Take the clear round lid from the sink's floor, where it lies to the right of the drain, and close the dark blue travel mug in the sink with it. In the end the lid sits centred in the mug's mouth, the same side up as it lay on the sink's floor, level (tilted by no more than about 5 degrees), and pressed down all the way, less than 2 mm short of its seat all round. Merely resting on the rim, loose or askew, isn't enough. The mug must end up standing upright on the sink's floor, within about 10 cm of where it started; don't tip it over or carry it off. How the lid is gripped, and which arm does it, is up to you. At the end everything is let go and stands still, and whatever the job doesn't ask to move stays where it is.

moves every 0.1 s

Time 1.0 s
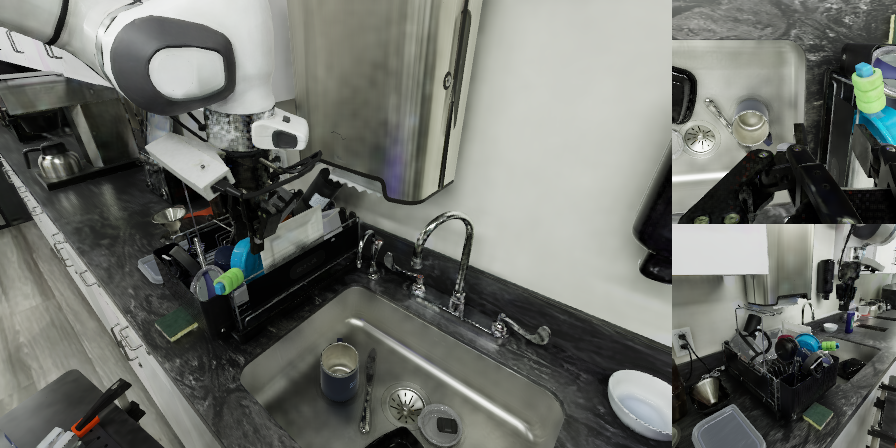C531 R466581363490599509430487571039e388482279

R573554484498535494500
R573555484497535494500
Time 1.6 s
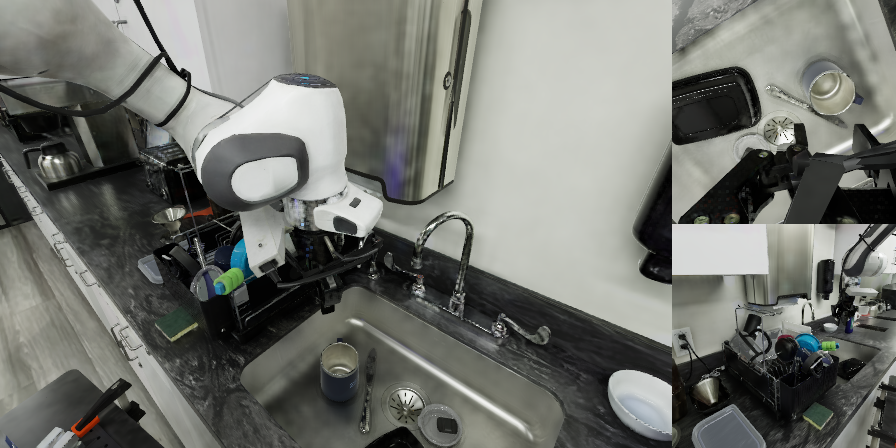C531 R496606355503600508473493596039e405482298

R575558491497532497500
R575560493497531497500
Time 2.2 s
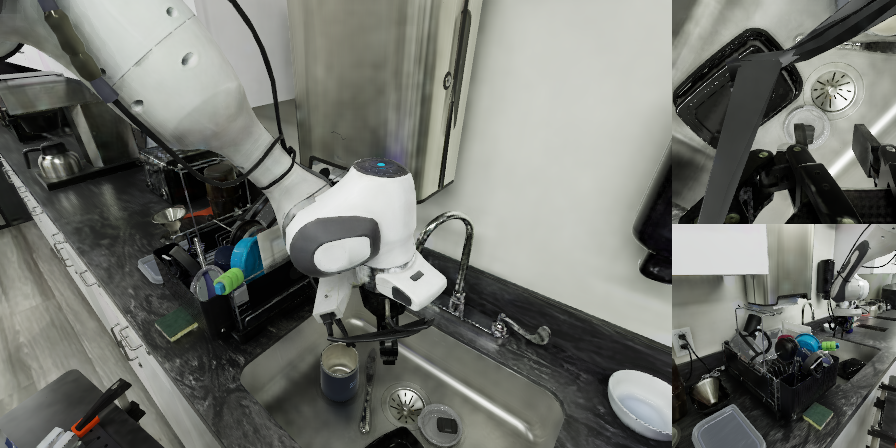C531 R523631350509600502512497599039e430495319

R566564498499508499500
R561562501500504500500
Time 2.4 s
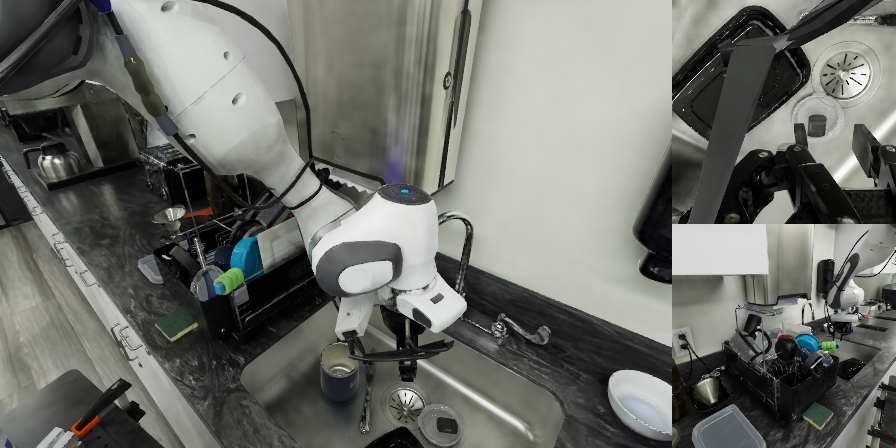C531 R532640348509600500516499599039e438502324

R555560504
R552558506
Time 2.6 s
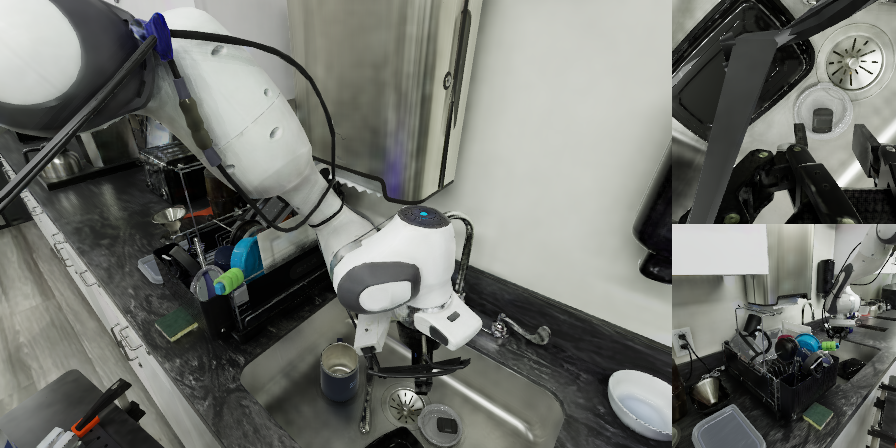C531 R538649348509600499517500599039e444510327

R546555507
R542553508
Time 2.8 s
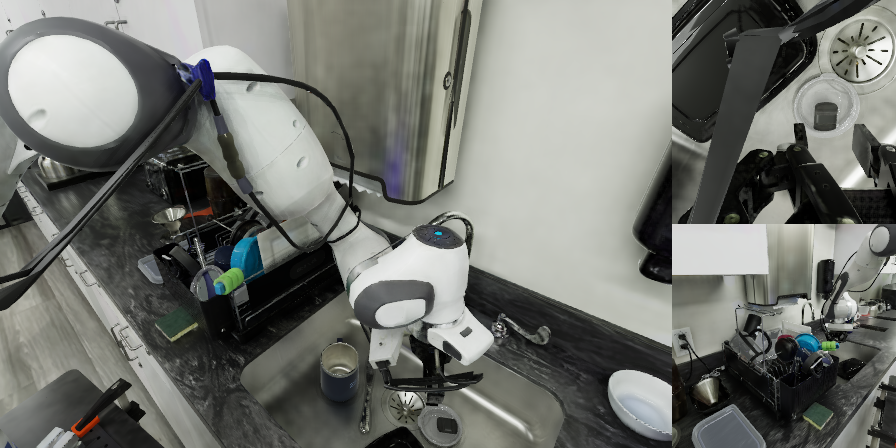C531 R544657348509600499517500598039e450518328

R536549509
R532545510503500499500
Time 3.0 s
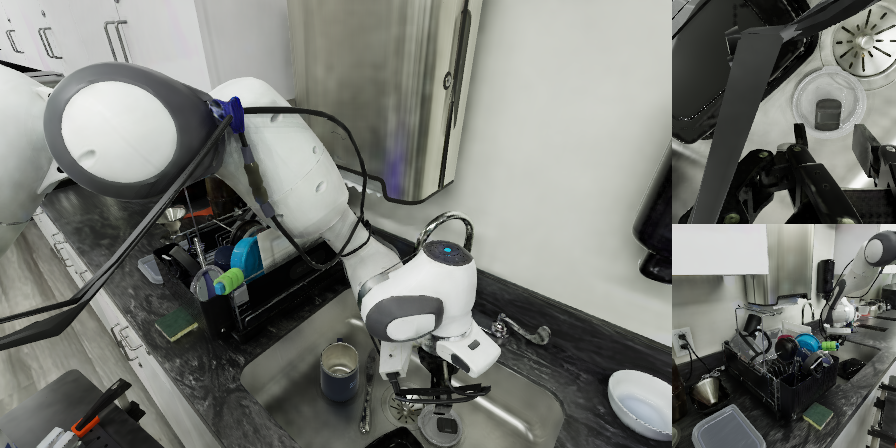C531 R547664348508600498517500598039e454524329

R527541510503500499500
R523537511503499499500
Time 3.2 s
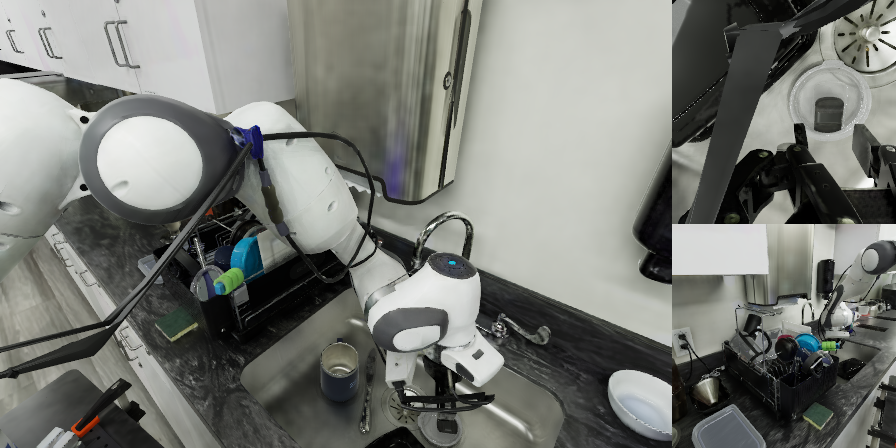C531 R550670349509600498517500598039e457530330

R519532510503499499500
R516529510503499500500
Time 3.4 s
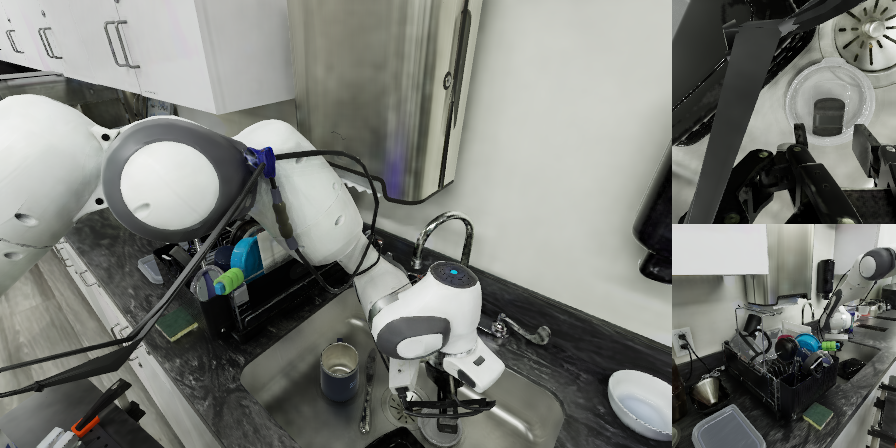C531 R552674349509600498517500599039e458535330

R513519508503500500500
R511511507503500500500
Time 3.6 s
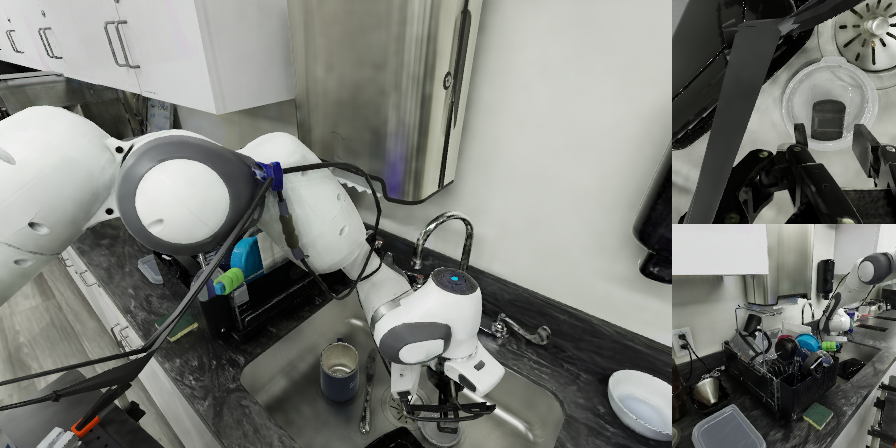C531 R553678350509600498517500599039e460538331

R509504505503500500500
R507501505503500500500
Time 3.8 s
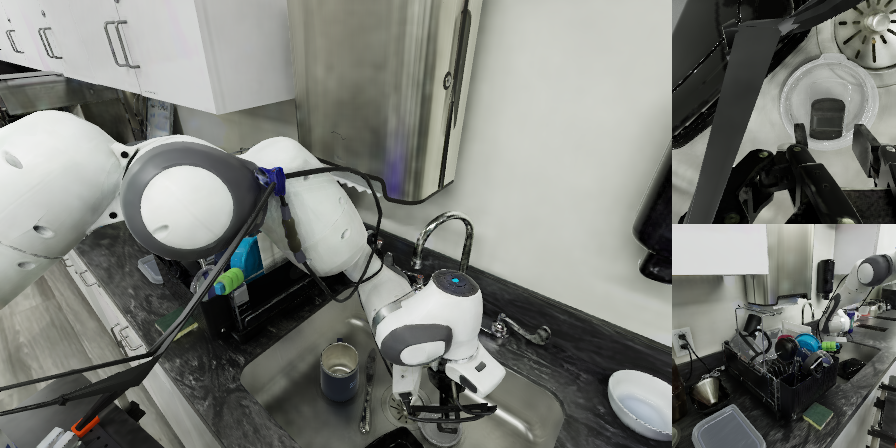C531 R554678350509600498517500599039e460539331

R505500504503500500500
R504500504503500500500
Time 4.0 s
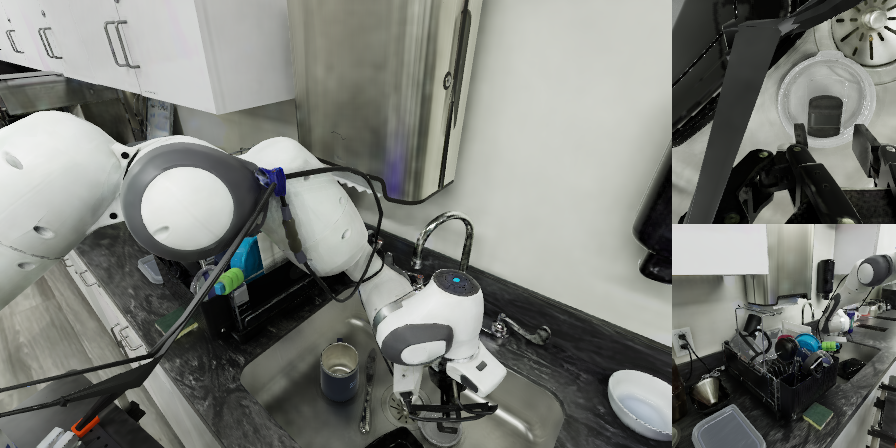C531 R554678351510600499517499599039e460539330

R503501502
R502501501
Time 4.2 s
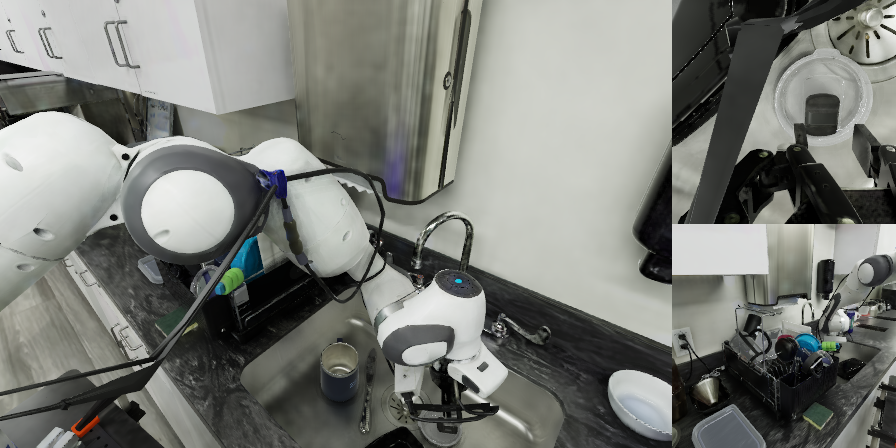C531 R555678351510600500517498599039e460539330

hold
hold
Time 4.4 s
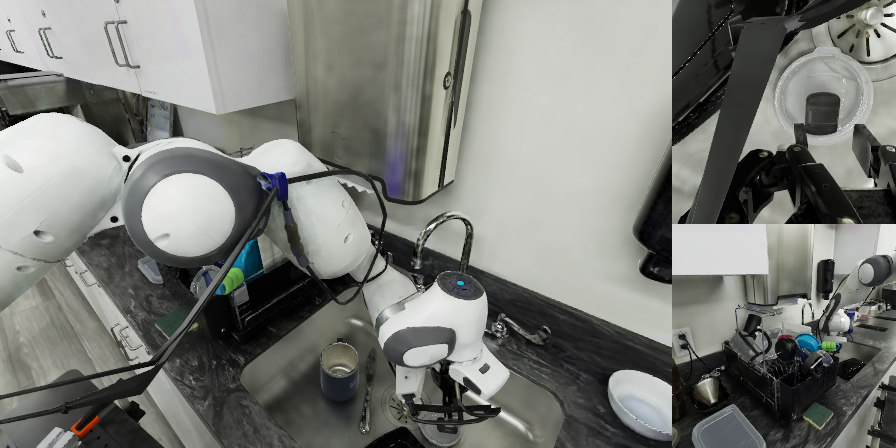C531 R555678351509600501517497599039e461539329

hold
hold
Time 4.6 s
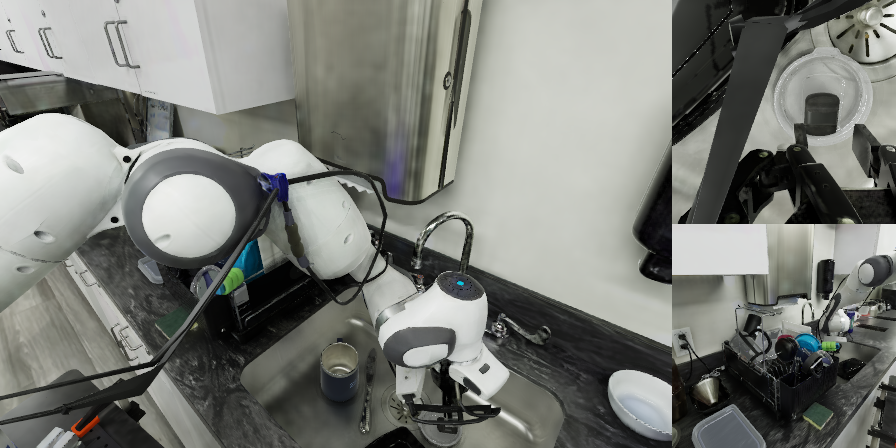C531 R555678351509600501517497599039e461540329

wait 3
R499504501499501500500
R499509502497501501500
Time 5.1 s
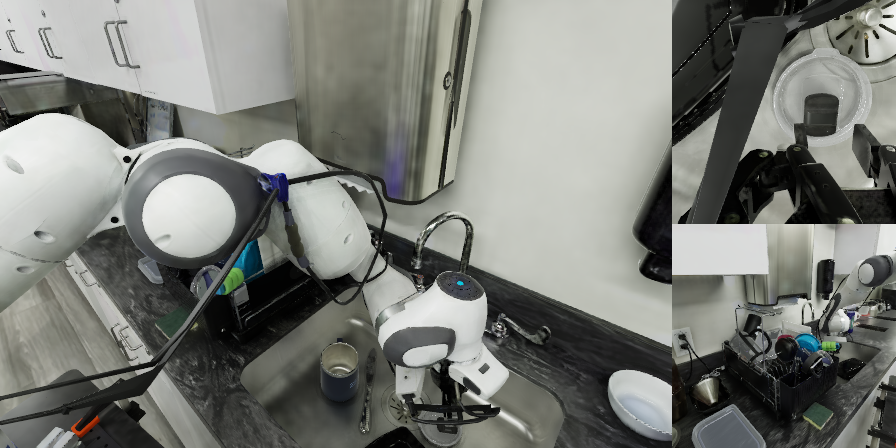C531 R555679351509600501517497599039e461540329

R499515503497501501500
R499519504496502501500
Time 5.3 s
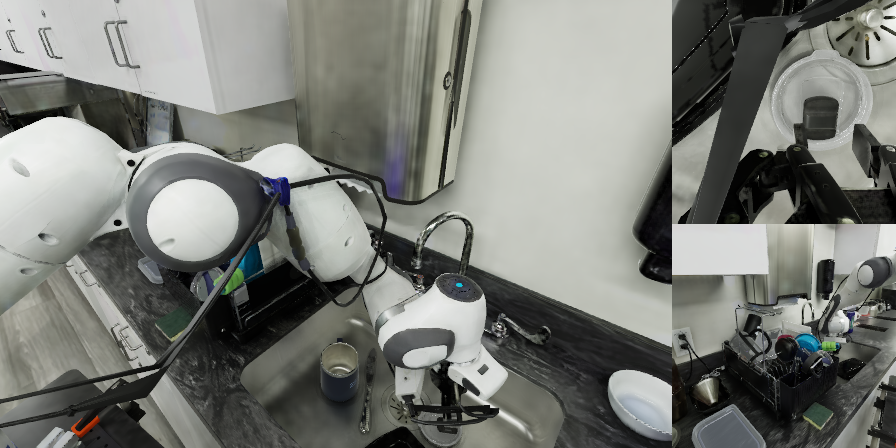C531 R555681352509600501516498599039e461541330

R499521502496502501500
R500520500496502501500
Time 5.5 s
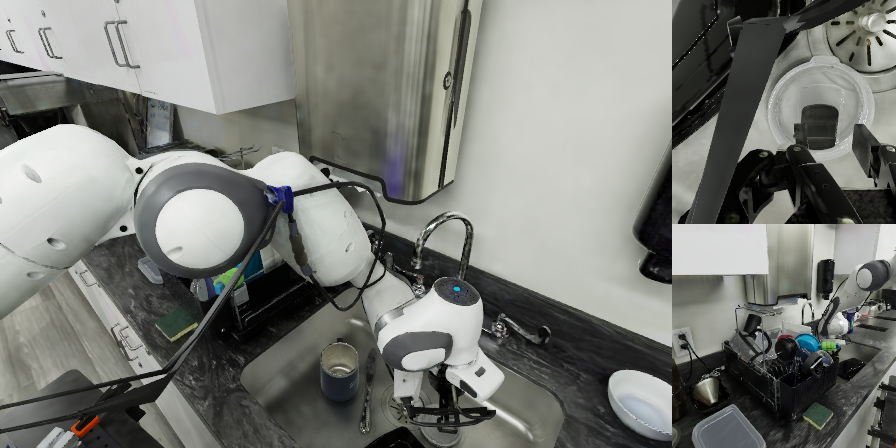C531 R554684353509600501516498599039e461544330

R502517499496502501500
R503514498496503501500
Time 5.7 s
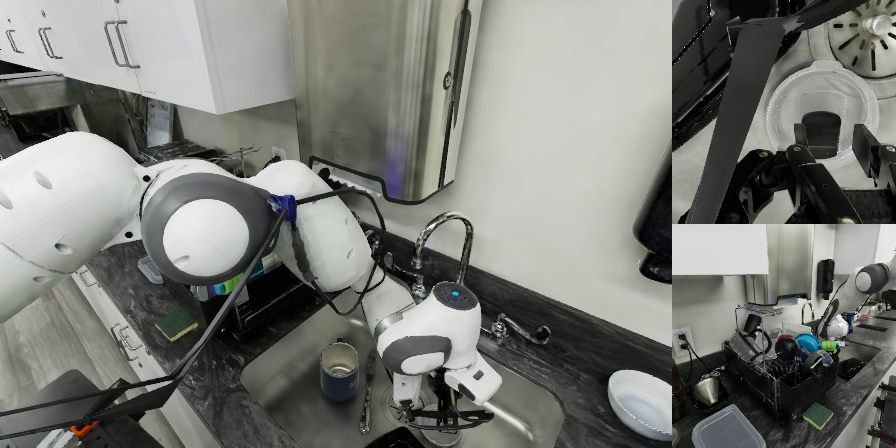C531 R554687353508600500516499599039e462547331

R503511497497503500500
R502509497497503500500
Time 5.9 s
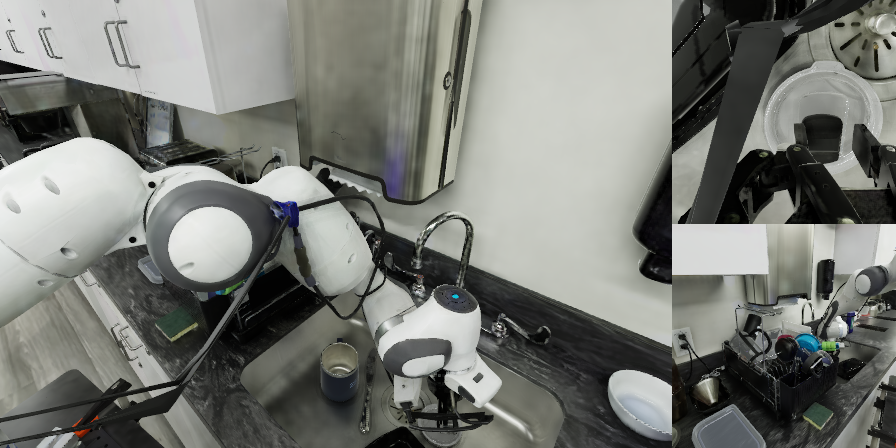C531 R554688353508600500516499599039e462548331

R501507496497503500500
R500505496497503500500
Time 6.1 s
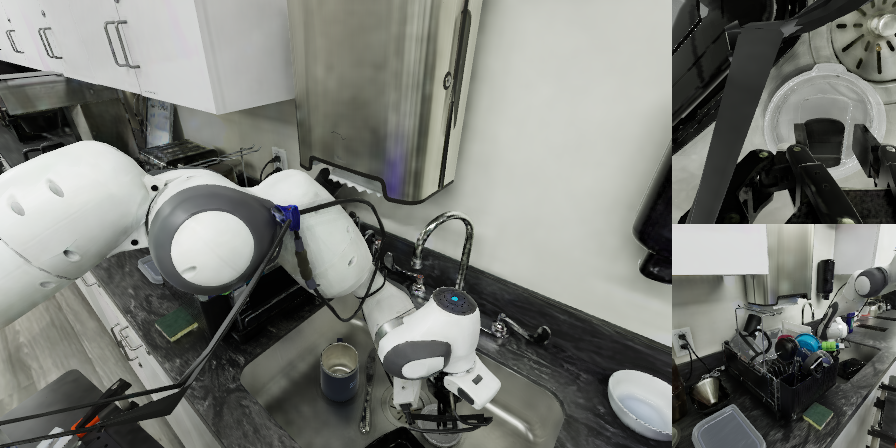C531 R554690353508600500516499599039e462549331

R500503496497502500500
R501502496497502500500
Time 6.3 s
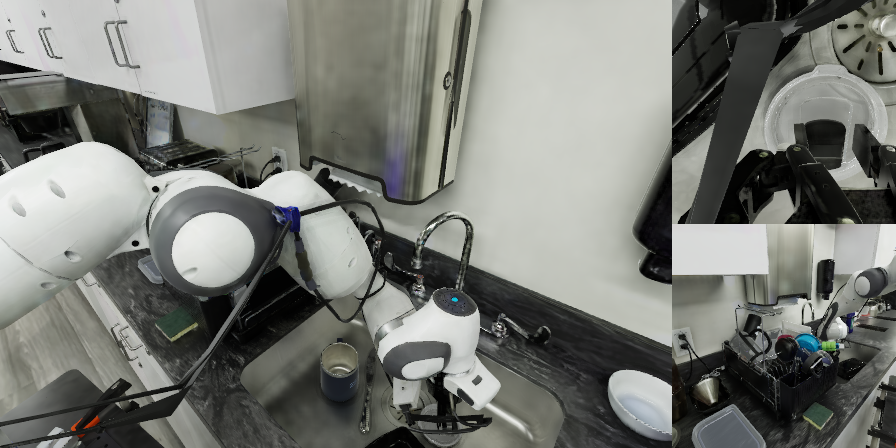C531 R554690353508600500516499599039e462550331

R501502496497502500500
R501501496497502500500
R501501496497502500500
R501502496497502500500
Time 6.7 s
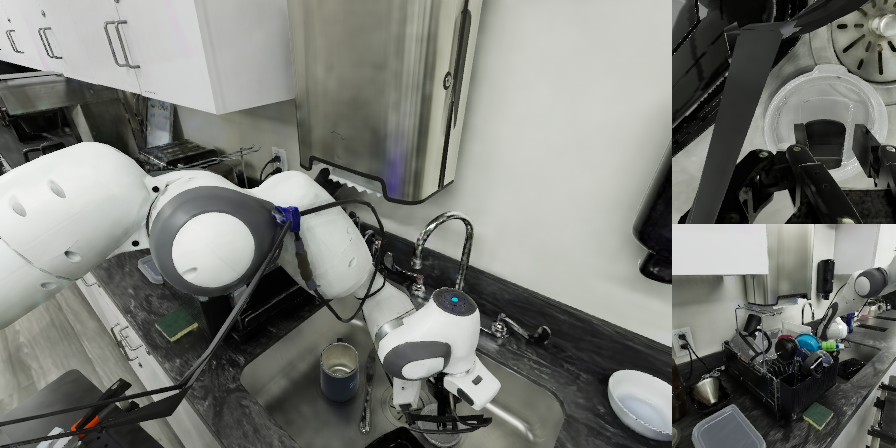C531 R554690353508600499517499599039e462550331

R500502496497502500500
R500501497
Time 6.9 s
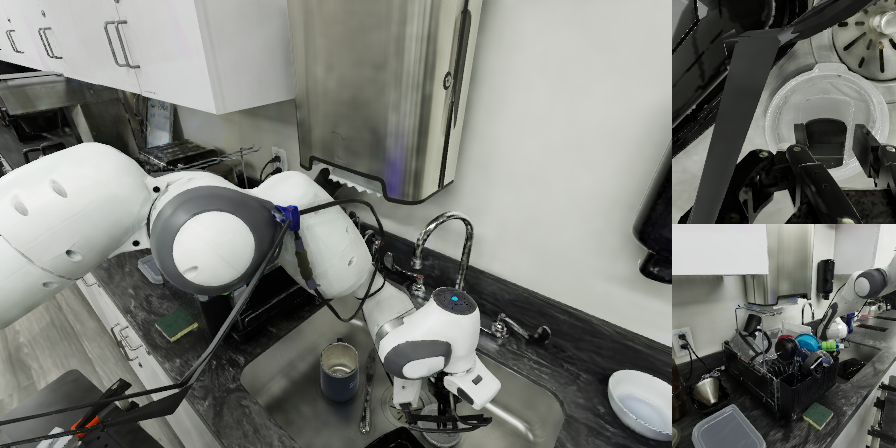C531 R554690353508600498518500598039e462550332

R499501497
R499501497
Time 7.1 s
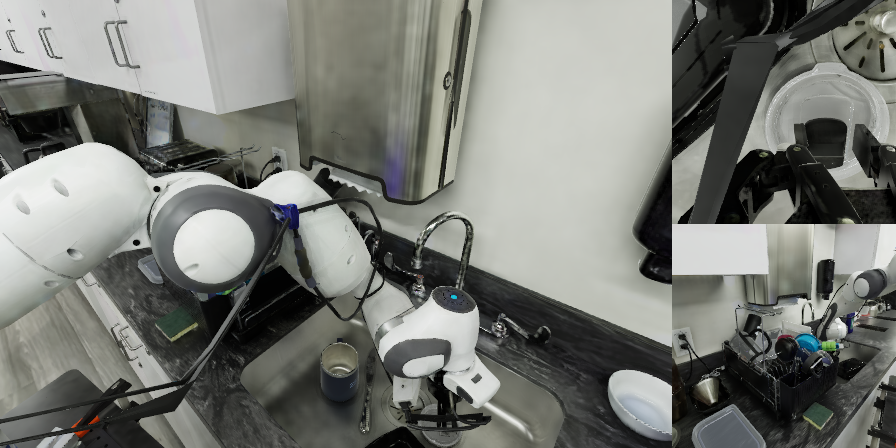C531 R554690353508600497518501598039e462550332

R499501497
R499501497
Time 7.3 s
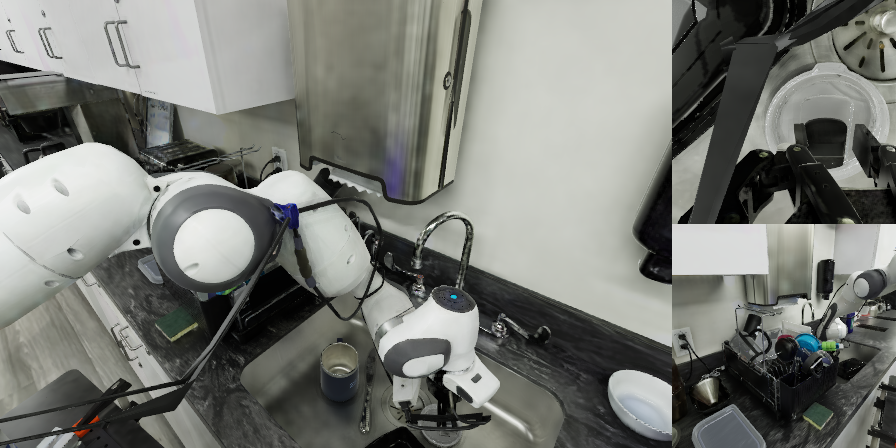C531 R554690353508600497518501598039e462550332

R499501497
R499501497
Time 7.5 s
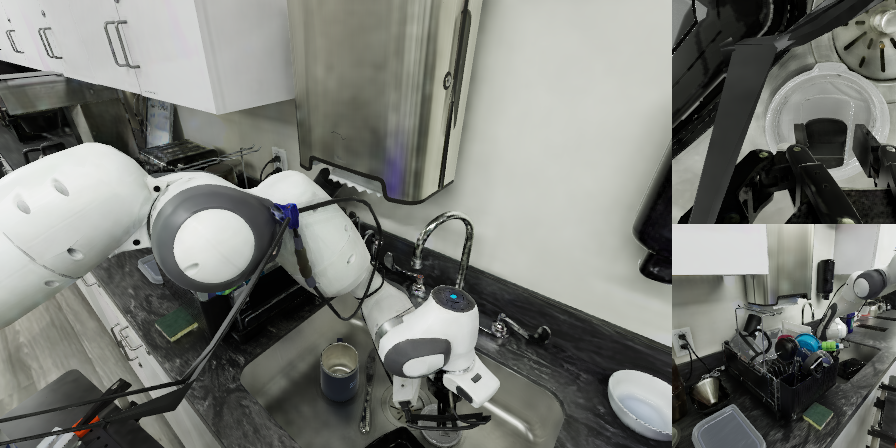C531 R554690353508600497518502598039e462550332

R499501497
R499501498
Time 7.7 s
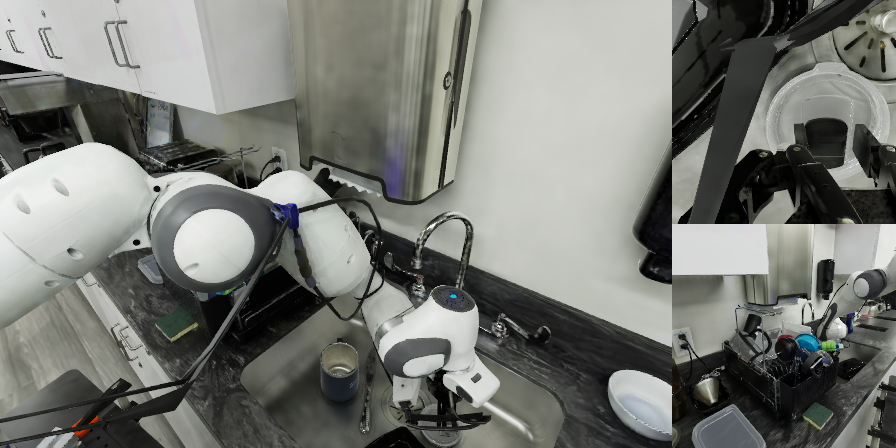C531 R554690353508600497518502598039e462550332

R499501498
R499501498500500500461
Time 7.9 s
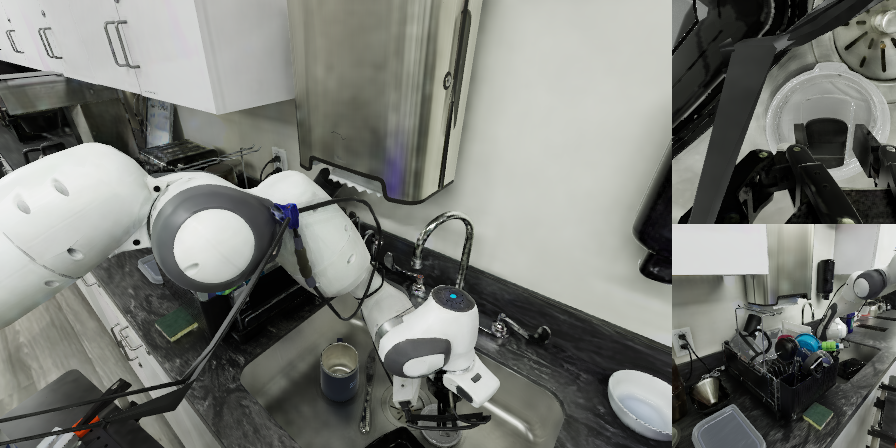C531 R554690352508600497518502598039e462550332

R499501498500500500461
R499501498500500500463
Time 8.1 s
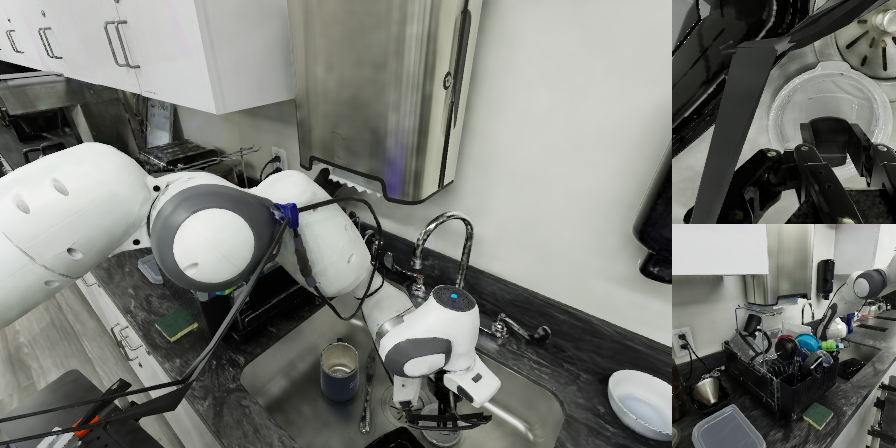C531 R555690352508600497518502598030e462550332

R498500500501500500469
R498500500501500500469
R498500500501500500469
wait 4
R498492500
R497484500
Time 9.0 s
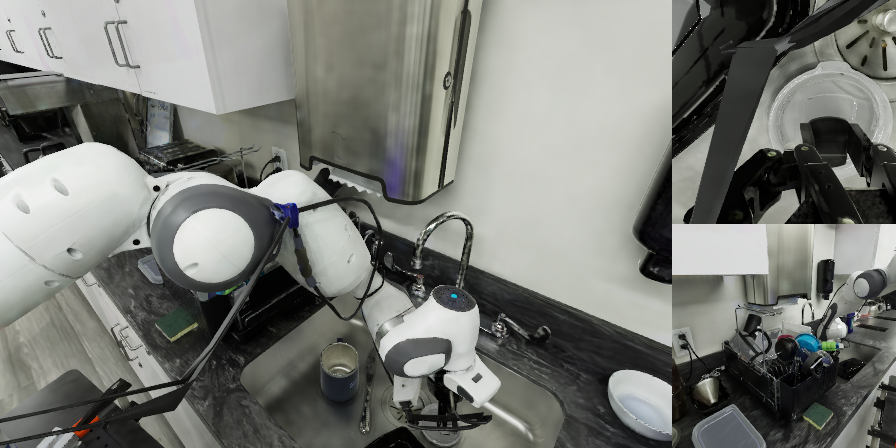C531 R554690352508600496518502598030e462550332

R496473501
R495461503
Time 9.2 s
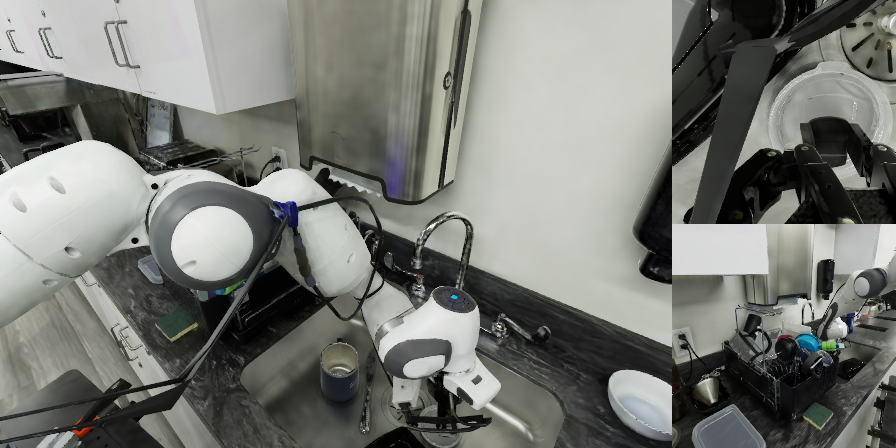C531 R554689351507600496519502598030e462549332

R491446509
R487434514
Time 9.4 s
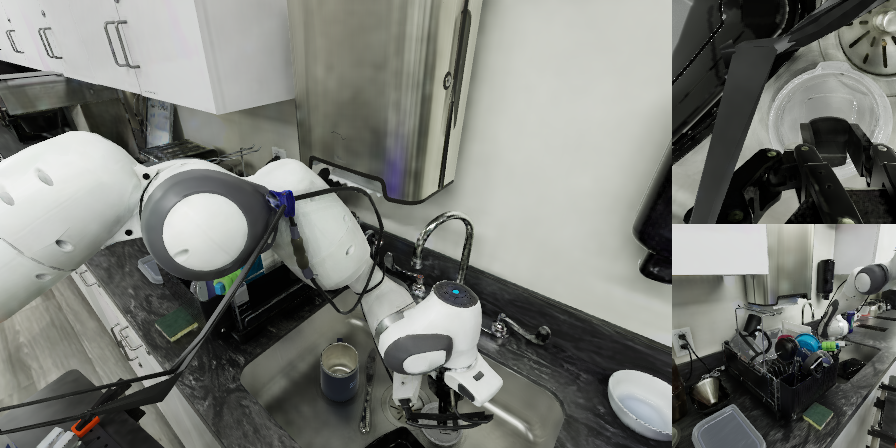C531 R554684351508600497519502598030e461544332

R473427521501496499490
R460425527501494499490
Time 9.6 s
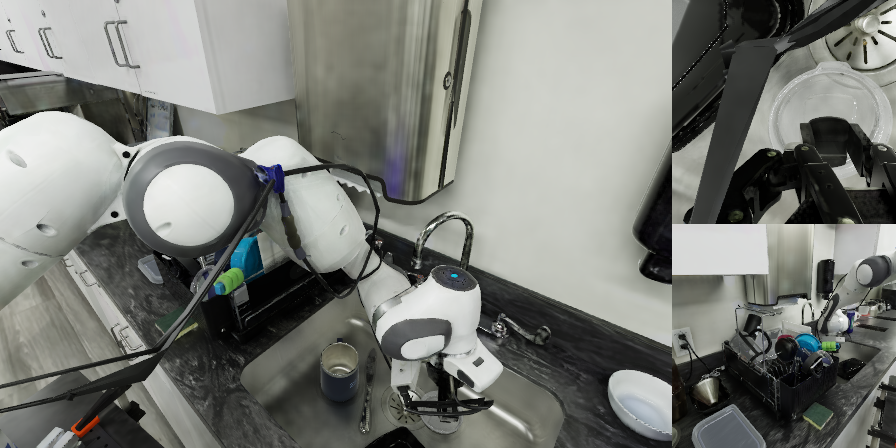C531 R552676353509600498518501598030e458537332

R445430532501487499490
R437436534502481497490
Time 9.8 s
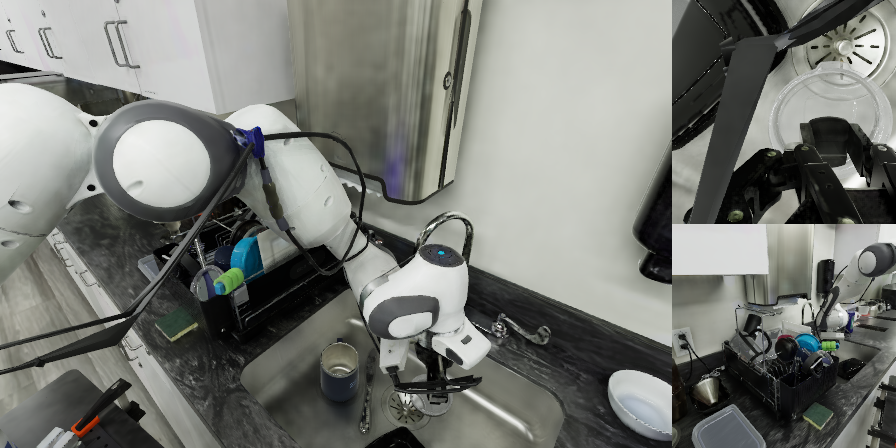C531 R546668358509600498513500599030e454529333

R433446534504477496490
R432455533505474495490
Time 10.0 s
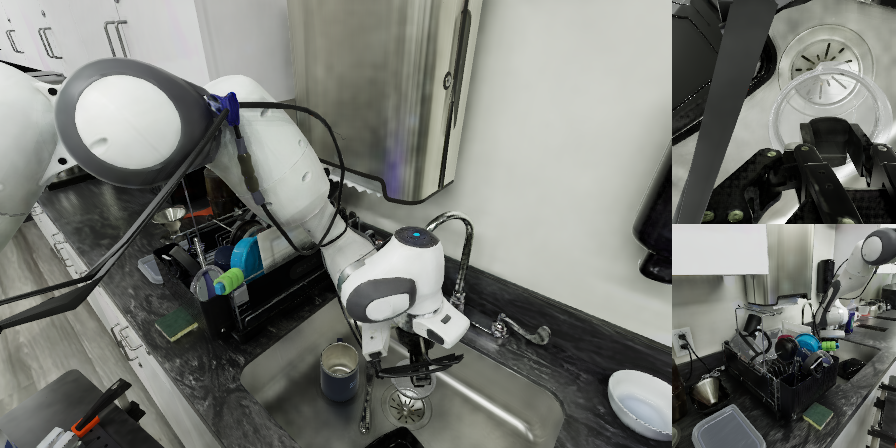C531 R537662363511599501503499600030e448521334

R434463531506474495490
R438467529506474495490
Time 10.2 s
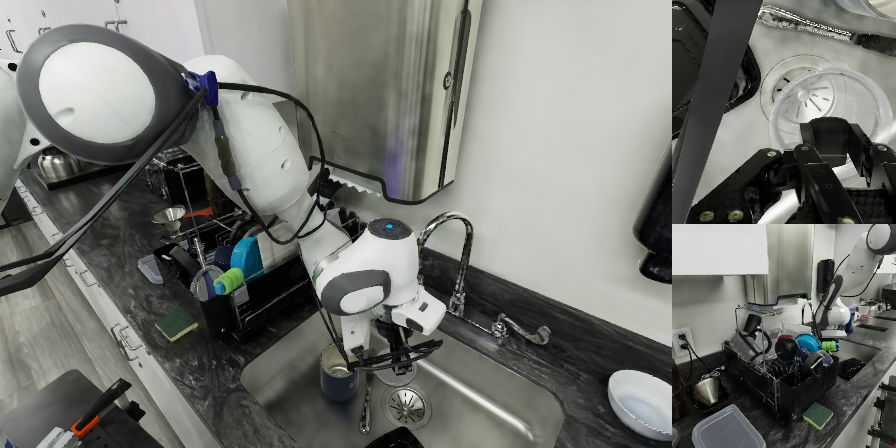C531 R528659368512599505490497599030e444515333

R443472527505477496490
R448475526505479496490
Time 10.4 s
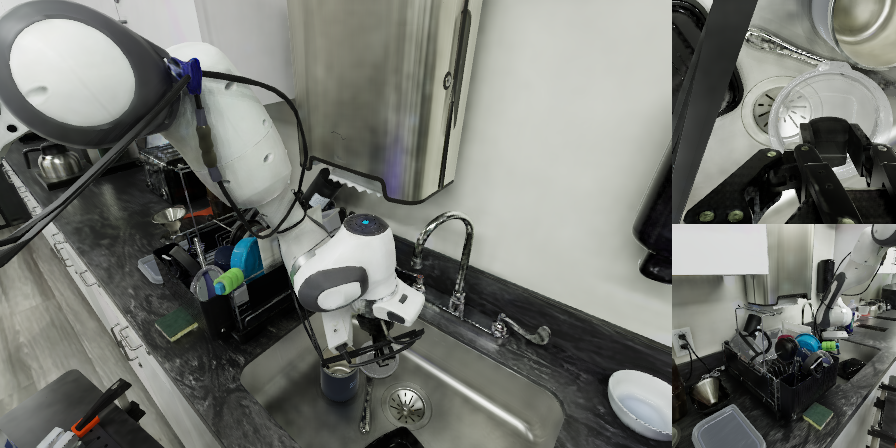C531 R520658372512599508480495598030e442511332

R455479524505482496490
R460482523505484496490
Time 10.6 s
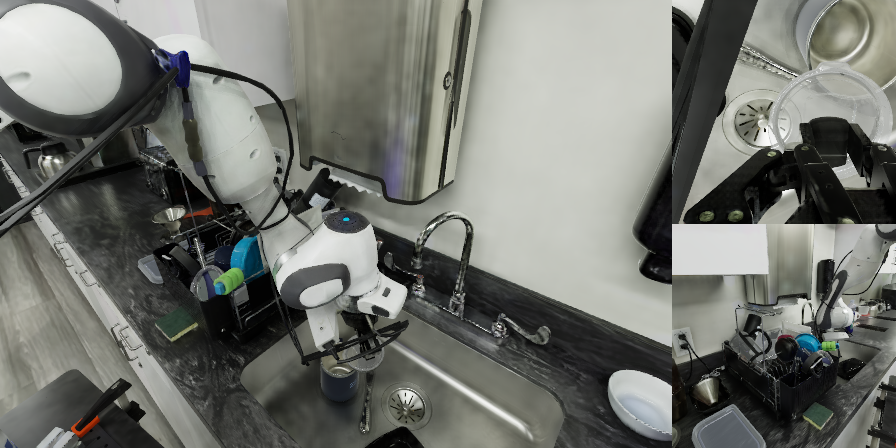C531 R513657375513599511471493596030e439508331

R467486520504488497490
R472490517504490497490
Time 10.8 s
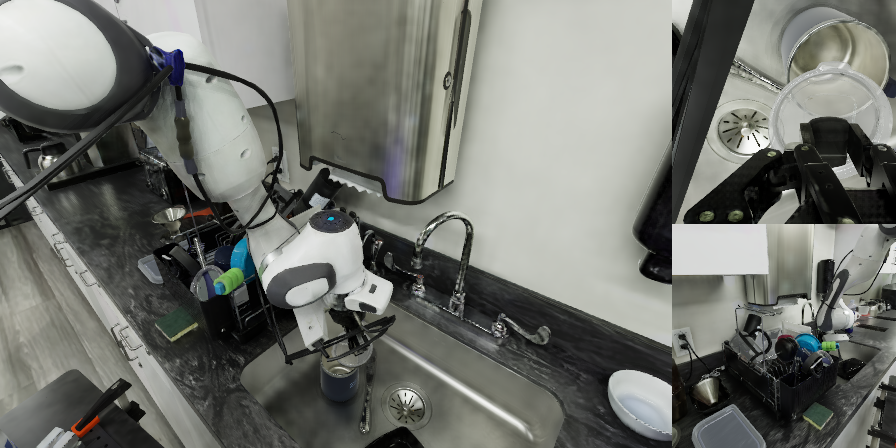C531 R507657378512598512466492594030e438507331

R481495514503494498490
R487499511502496498490
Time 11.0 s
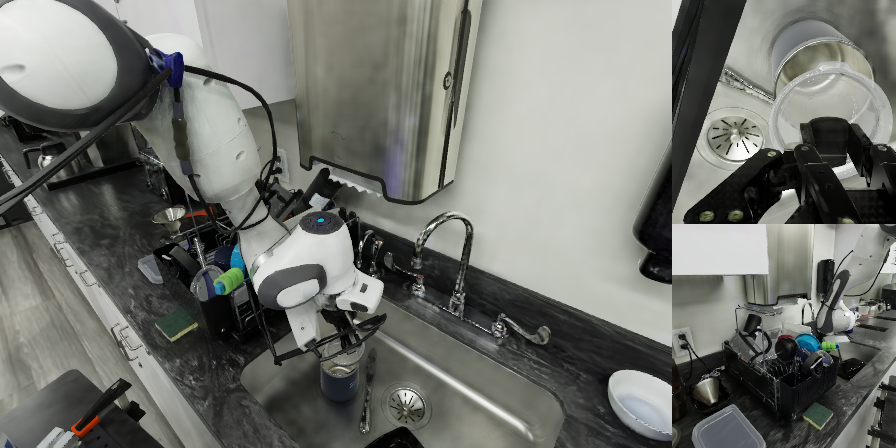C531 R503658379512598513464492593030e438507331

R495501508502497498490
R501503508502498498490
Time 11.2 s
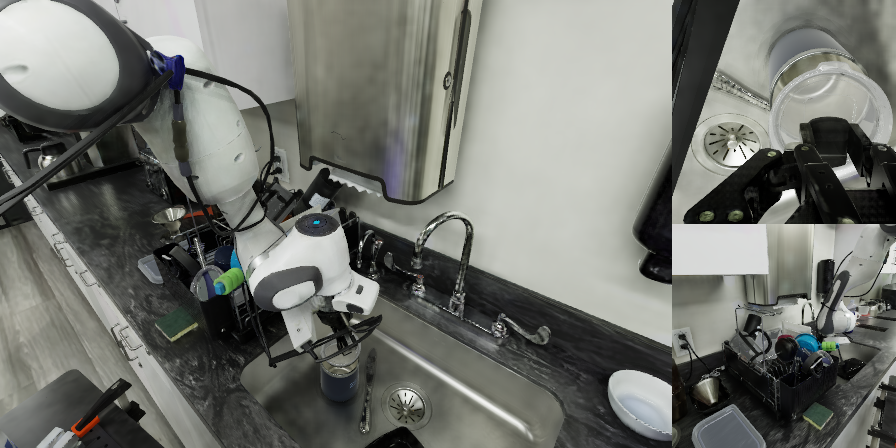C531 R502659379512598513463492593030e438507331

R503504508502498498490
R505504508502499498490
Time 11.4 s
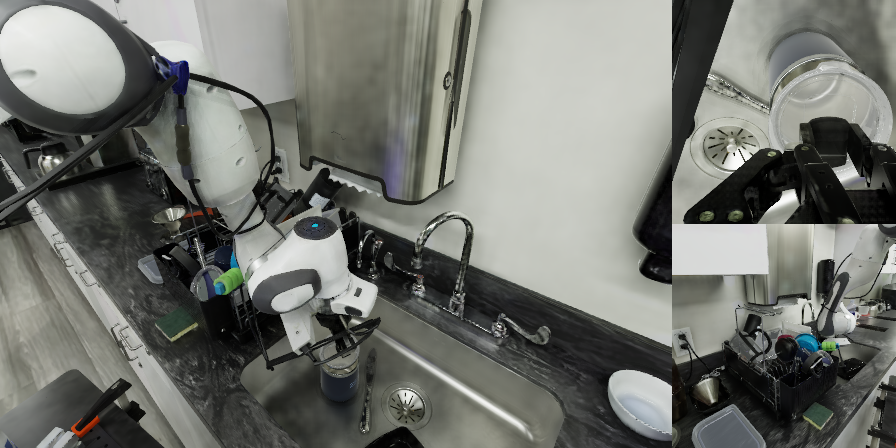C531 R501661379512598513463492592030e438508332

R506502509502499498490
R508500509503499498490
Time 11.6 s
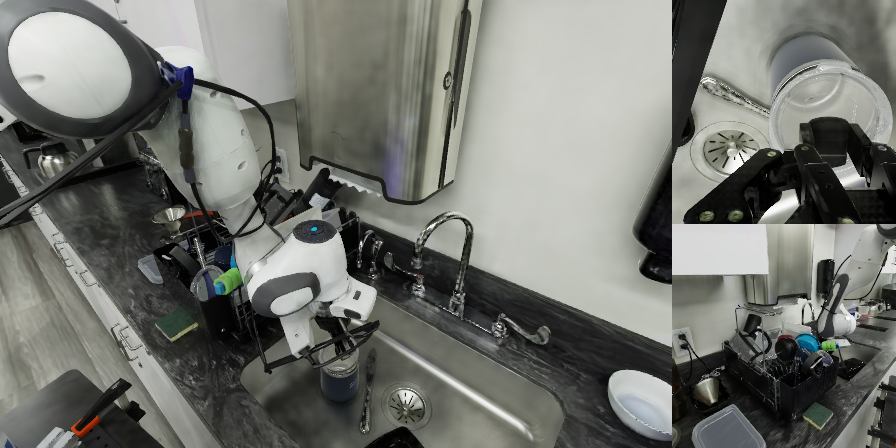C531 R500662378512598513463492593030e439509332

R508497510503499498490
R509495511503499498490
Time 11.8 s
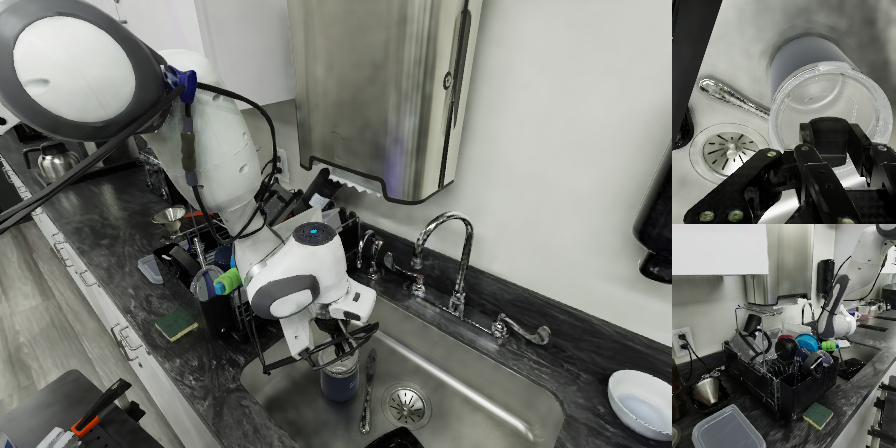C531 R500663378512598513463492593030e439509332

R509493511502499498490
R509493511502499498490
